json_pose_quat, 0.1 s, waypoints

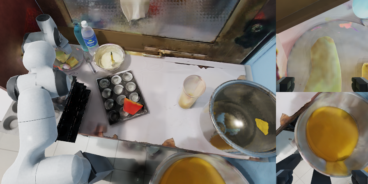R 330 -216 316, 0 -2 -100, 1 -100 2, 78. L 299 961 84, -5 11 -99, 36 -93 -12, 78. Camera 274 45 966, 26 33 -91, 79 -62 0
{"right": {"position": [0.330, -0.216, 0.316], "rotation": [0.009, 1.000, 0.007, 0.000], "gripper": 0.078}, "left": {"position": [0.299, 0.961, 0.084], "rotation": [0.057, -0.981, -0.185, 0.015], "gripper": 0.078}}

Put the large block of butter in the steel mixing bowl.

{"left": {"position": [0.304, 0.965, 0.060], "rotation": [0.067, -0.981, -0.182, 0.014], "gripper": 0.077}}
